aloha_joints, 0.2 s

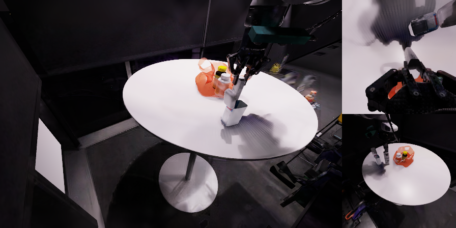R joints -4 17 10 -128 -1 142 42, 544 55 122, 0 1 -100, 57 82 1, 29. Camera 294 520 332, 65 -44 -62, -54 -84 3
[-0.071, 0.289, 0.175, -2.231, -0.013, 2.486, 0.727, 0.33]

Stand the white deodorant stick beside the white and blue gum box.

[-0.035, 0.331, 0.169, -2.175, -0.034, 2.473, 0.798, 0.00]
